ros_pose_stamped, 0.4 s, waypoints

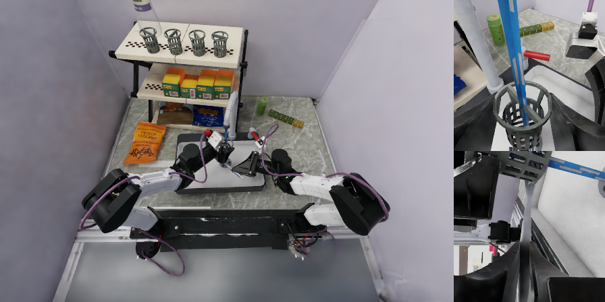R 210 -28 140, 38 90 -19, 23 -29 -93, 12. L 300 3 191, 64 -77 0, -77 -64 -3, 58. Camera -131 33 864, 51 -3 -86, -3 -100 2
right_pose: {position: {x: 0.2101, y: -0.0280, z: 0.1401}, orientation: {x: -0.771, y: 0.028, z: -0.227, w: 0.594}}
right_gripper: {position: 0.0124}
left_pose: {position: {x: 0.2999, y: 0.0025, z: 0.1911}, orientation: {x: 0.636, y: -0.310, z: 0.644, w: 0.291}}
left_gripper: {position: 0.0576}

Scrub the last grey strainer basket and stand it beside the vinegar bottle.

right_pose: {position: {x: 0.2021, y: -0.0182, z: 0.1297}, orientation: {x: -0.775, y: 0.040, z: -0.227, w: 0.588}}
right_gripper: {position: 0.0000}
left_pose: {position: {x: 0.2974, y: 0.0030, z: 0.1828}, orientation: {x: 0.642, y: -0.314, z: 0.635, w: 0.293}}
left_gripper: {position: 0.0165}
